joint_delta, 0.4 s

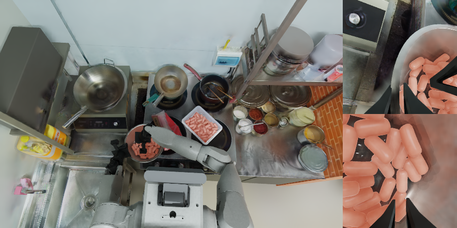R joints -44 -10 77 82 47 28 64, 445 231 64, -6 36 -93, -11 93 36, 13. L joints -34 16 8 -122 45 34 -13, 404 312 96, 80 -7 -60, 18 -92 34, 13. Camera 76 18 1408, 40 1 -92, 6 -100 2

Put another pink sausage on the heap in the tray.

R512528520443538502456501 L500501498500499501500495
